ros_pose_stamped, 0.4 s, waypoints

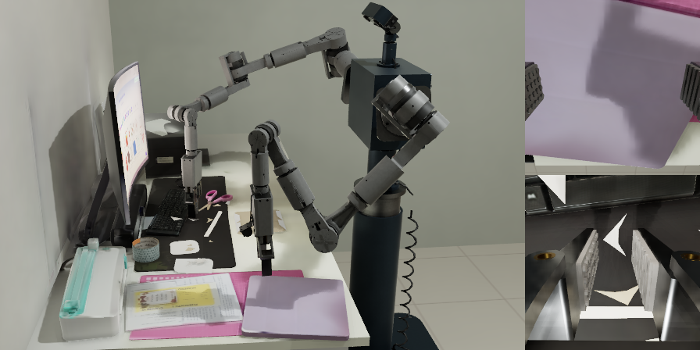R 542 -124 35, 1 0 -100, -28 -96 0, 23. L 367 435 123, -4 0 -100, 2 -100 0, 81. Camera 512 1774 851, -10 -93 -34, -99 10 0
right_pose: {position: {x: 0.5417, y: -0.1243, z: 0.0352}, orientation: {x: -0.990, y: 0.140, z: -0.005, w: 0.000}}
right_gripper: {position: 0.0228}
left_pose: {position: {x: 0.3667, y: 0.4346, z: 0.1230}, orientation: {x: 1.000, y: 0.008, z: -0.021, w: 0.001}}
left_gripper: {position: 0.0806}

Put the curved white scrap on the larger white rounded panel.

right_pose: {position: {x: 0.5412, y: -0.1247, z: 0.0316}, orientation: {x: -0.990, y: 0.140, z: -0.005, w: 0.001}}
right_gripper: {position: 0.0236}
